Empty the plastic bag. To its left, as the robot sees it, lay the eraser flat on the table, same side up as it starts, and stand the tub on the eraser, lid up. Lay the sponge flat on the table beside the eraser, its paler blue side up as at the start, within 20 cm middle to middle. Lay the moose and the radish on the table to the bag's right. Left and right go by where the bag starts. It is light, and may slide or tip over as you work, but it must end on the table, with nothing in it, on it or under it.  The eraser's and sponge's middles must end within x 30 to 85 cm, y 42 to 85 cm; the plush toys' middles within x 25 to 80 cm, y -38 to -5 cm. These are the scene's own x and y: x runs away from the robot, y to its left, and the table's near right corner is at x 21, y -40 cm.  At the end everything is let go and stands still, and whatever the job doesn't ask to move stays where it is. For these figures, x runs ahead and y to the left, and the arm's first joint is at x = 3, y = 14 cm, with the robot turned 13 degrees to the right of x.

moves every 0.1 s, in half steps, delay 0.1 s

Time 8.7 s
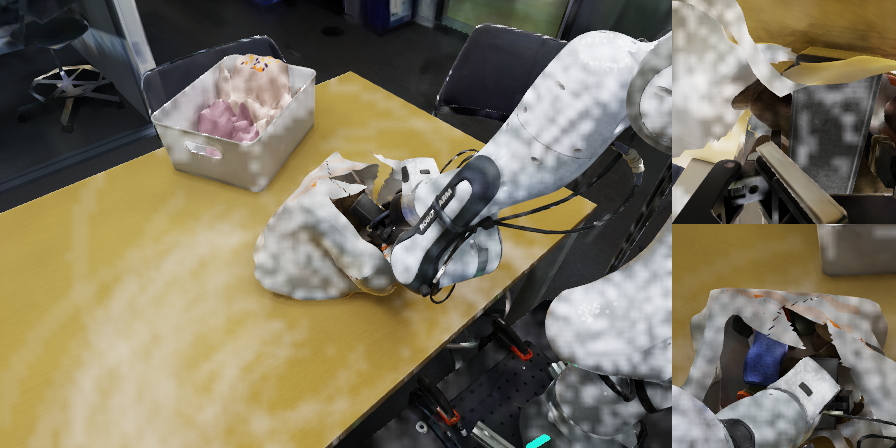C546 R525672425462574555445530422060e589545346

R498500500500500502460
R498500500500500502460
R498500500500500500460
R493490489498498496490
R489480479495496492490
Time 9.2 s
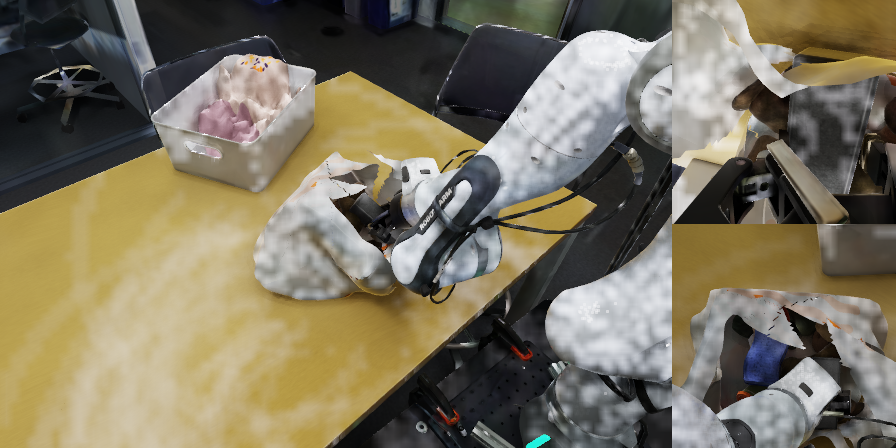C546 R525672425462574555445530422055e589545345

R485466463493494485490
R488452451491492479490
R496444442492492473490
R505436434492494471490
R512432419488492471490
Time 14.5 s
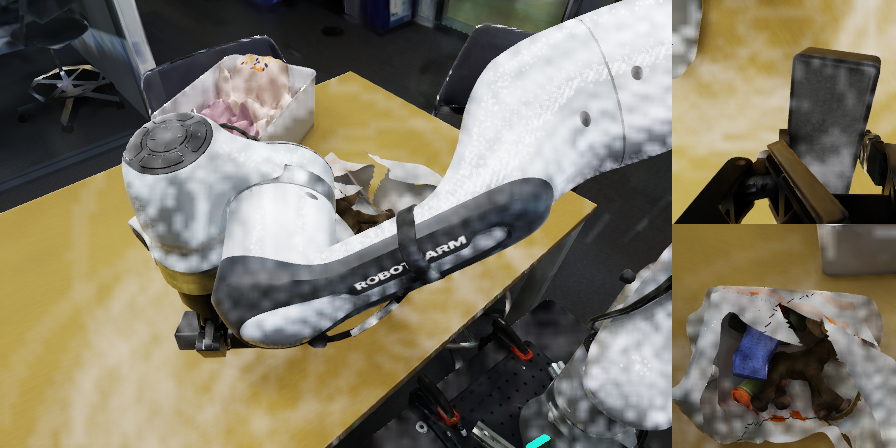C546 R461638333492599514505515401054e583544324

R426686439521506514490
R444678442513504511490
R463648453503504508490
R473622460497504508490
R477588464496502506490
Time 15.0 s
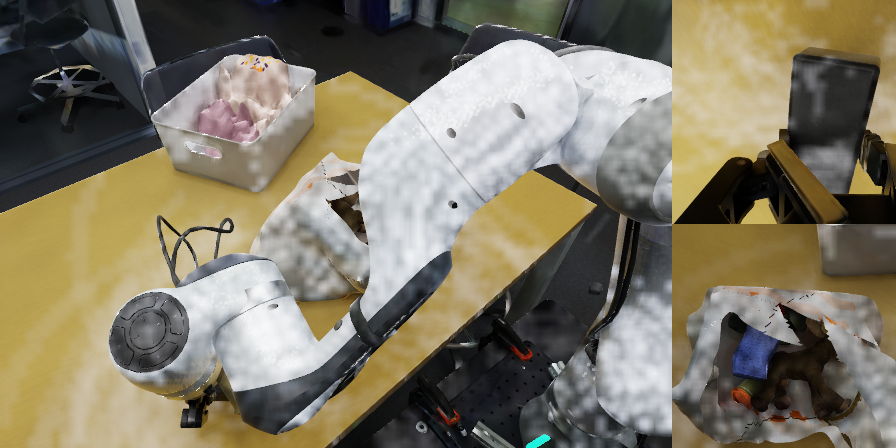C546 R451668328488595530502530405054e563552335

R481564465496502506490
R483550465496500506490
R485544463494500506490
R487536463494500506490
R489528463494500506490
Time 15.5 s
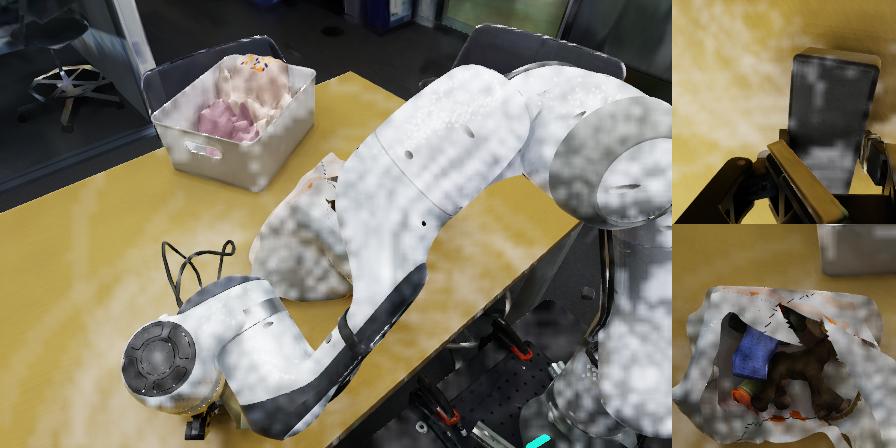C546 R450678329488595530501530405054e557557337

R489520463496500506490
R489516463496500506490
R491514463496500506490
R491516463496500504490
R494514470
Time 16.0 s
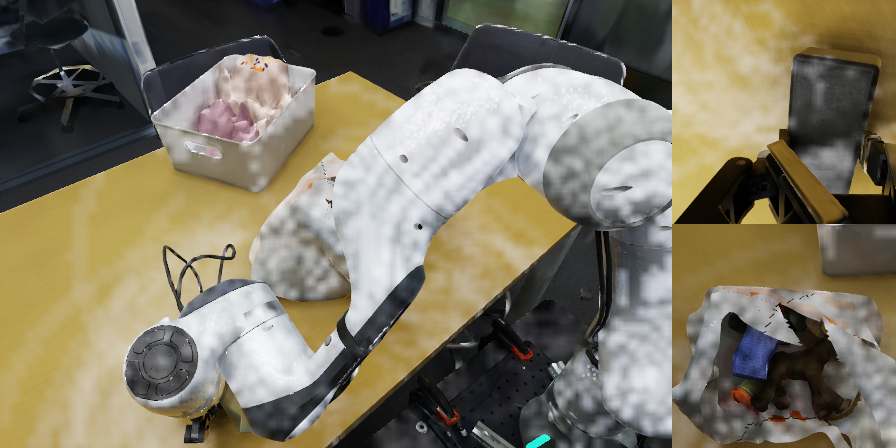C546 R449679327487595529501530405054e556557337

R495512480
R497506492
hold
R498498504
hold
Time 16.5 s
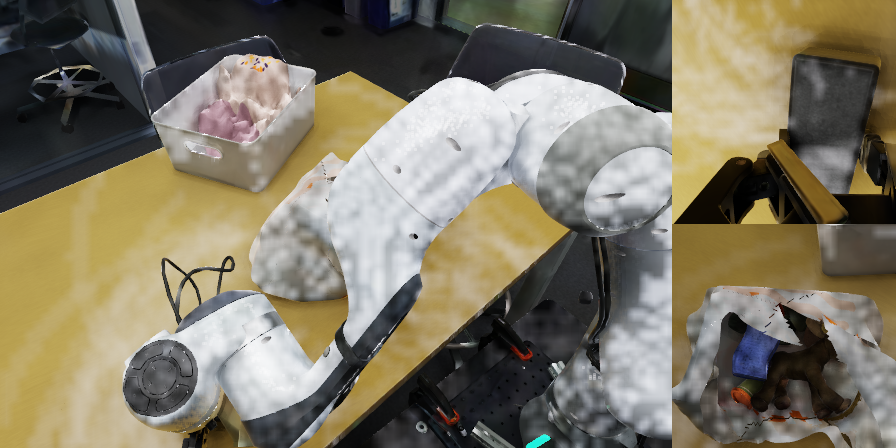C546 R449681324486595528501529404054e555558337

hold
hold
hold
R504498498500500500530
R504496498500500500530
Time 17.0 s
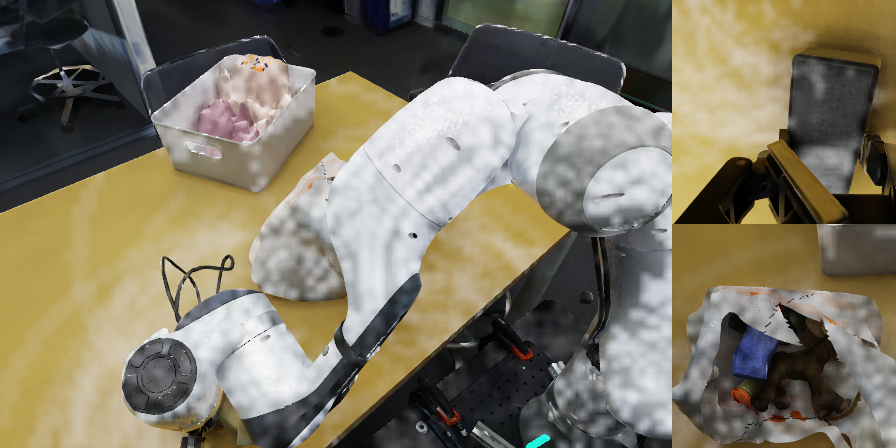C546 R448681324486595528500529404054e555558337

R504494498500500500530
R504490496500500500523
R504474496500500500514
R504458498
R508420503502502502500
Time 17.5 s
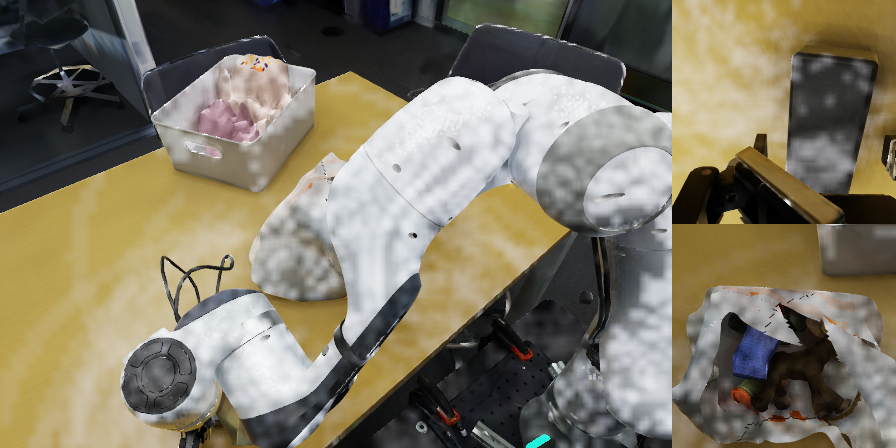C546 R447680324485595528500529404085e556557336

R516390507506504504500
R531350520515512511500
R546322531527518518500
R571312545532522522500
R592312553534528527500
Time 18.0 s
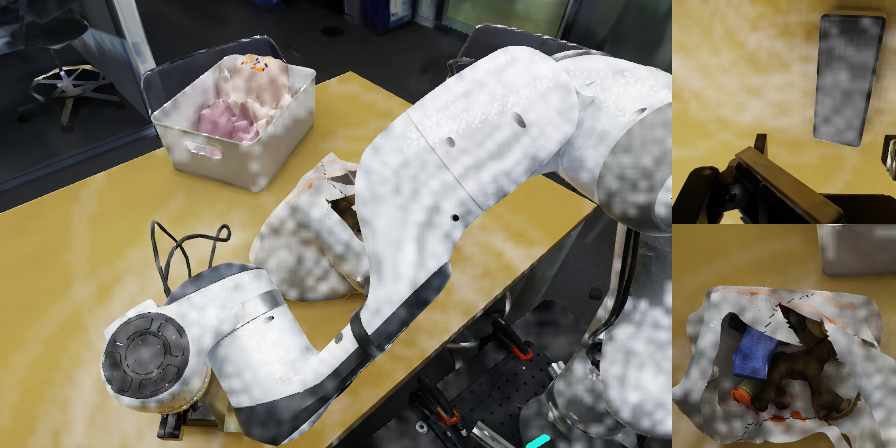C546 R445656327477590537492536407085e568550330

R631344572526528524500
R658374586519528521500
R687420606509526515500
R698454617499522512500
R704478619493516510500
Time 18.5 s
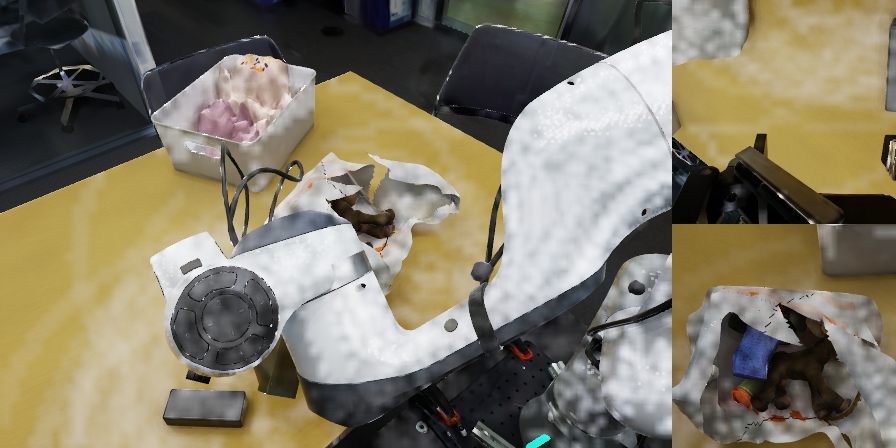C546 R462633338472582550474543414085e593542318

R702490617489512509500
R701494607487510509500
R697496598487510509500
R694496592485508509500
R690496588485508509500
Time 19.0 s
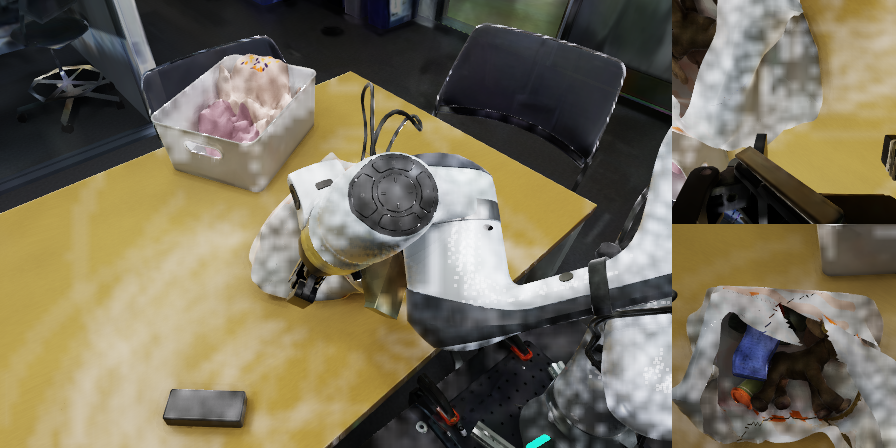C546 R494630362474584547463537415085e624546308

R686496584485506511500
R683498581485506511500
R675506579483506511500
R665514578483508511500
R617542575477506512500
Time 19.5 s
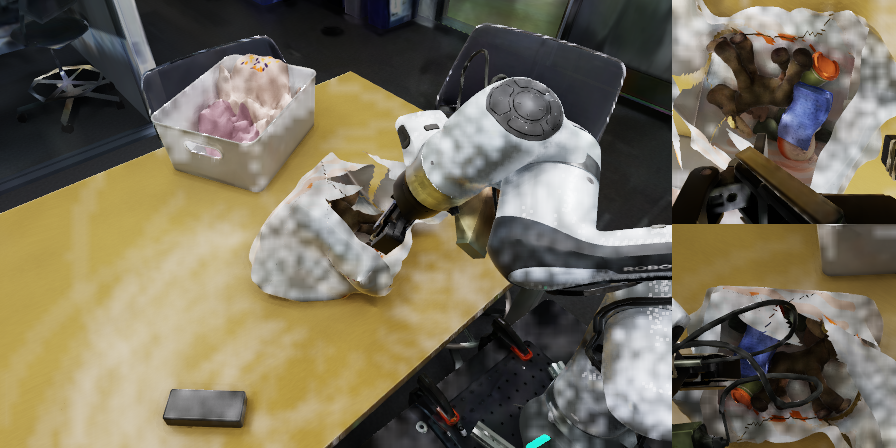C546 R527628383472587541455525415085e648558303

R573568569475504516500
R508602561468502520500
R460626555466502522500
R426632551470502522500
R408630552476502520500e356394666
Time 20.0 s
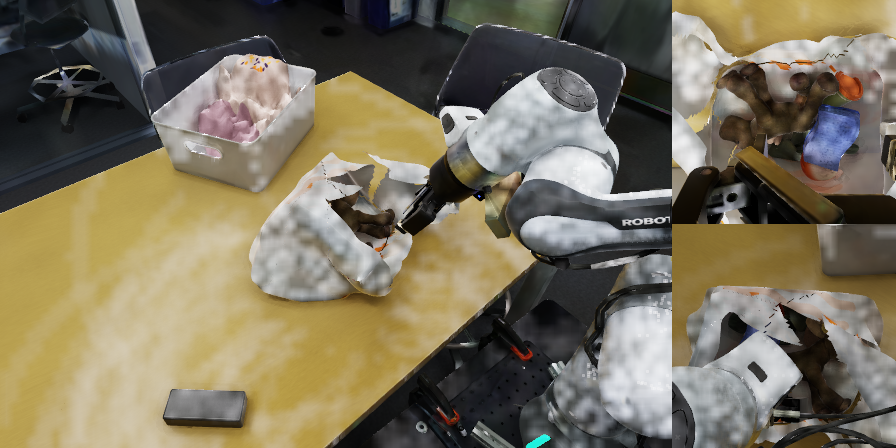C546 R533639394460587529450506413085e650559306

R396612547489504519500e340408659
R395592545499504520500
R399568533509506519500
R406552521513504519500
R427540511511504515500
